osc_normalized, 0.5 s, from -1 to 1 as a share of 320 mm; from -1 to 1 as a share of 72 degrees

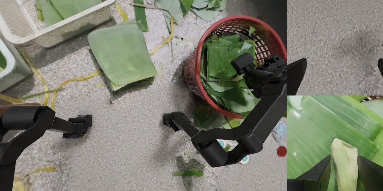R 232 -508 211, 34 -42 -84, -78 -63 0, 30. L -346 237 297, -77 1 -64, 2 100 0, 86. Camera 125 -5 673, 2 -12 -99, 0 -99 12

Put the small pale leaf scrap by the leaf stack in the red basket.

[0.000, 0.003, -0.060, 0.000, 0.000, 0.000, 0.40, 0.000, 0.000, 0.000, 0.000, 0.000, 0.000, -1.00]
